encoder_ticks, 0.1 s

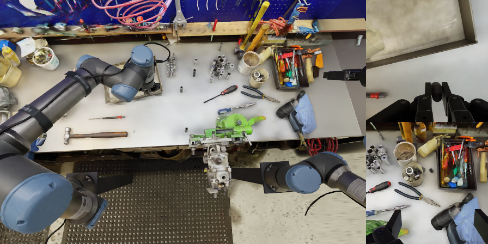R joints -72 -53 -112 -76 82 14, 371 -574 424, 51 2 -86, 3 -100 -1, 88. L joints -119 -107 -95 -70 97 -27, 456 150 156, 3 12 -99, -5 -99 -12, 15. Camera 74 10 985, 25 -4 -97, -6 -100 2
1234,1448,775,1182,2984,2212,88,695,830,967,1252,3152,1740,15

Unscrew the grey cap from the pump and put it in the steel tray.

1234,1448,775,1182,2984,2212,88,794,769,978,1318,3098,1744,0
